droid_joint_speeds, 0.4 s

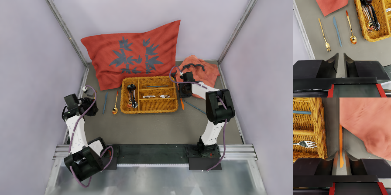R joints 11 105 64 -21 -1 6, 384 -222 27, 43 11 -89, 10 -99 -7, 24. L joints 27 54 41 -41 28 33, 235 355 137, 68 -18 -71, -25 -97 1, 18. Camera -165 -2 963, 50 4 -86, 0 -100 -4

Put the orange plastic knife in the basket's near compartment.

[-0.01, 0.00, 0.01, 0.00, 0.00, -0.01, 0.72, 0.00, 0.00, 0.00, 0.00, 0.00, 0.00, 0.79]
